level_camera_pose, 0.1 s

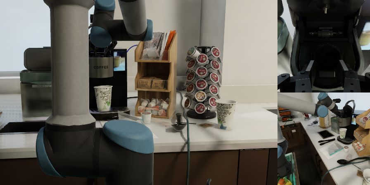R -171 71 1318, -17 67 72, 97 0 23, 33. Camera 383, 0 19 98, 100 0 0
R457518580483567572597500523033

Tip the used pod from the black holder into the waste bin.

R460511574483567572597500523042
